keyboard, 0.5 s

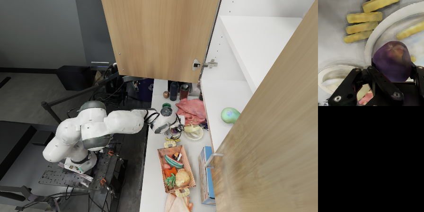R 132 1023 640, 26 94 22, -66 0 75, 57. Camera 1057, 0 76 65, 100 0 0

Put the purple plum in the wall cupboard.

> a10 r51 s17 x40
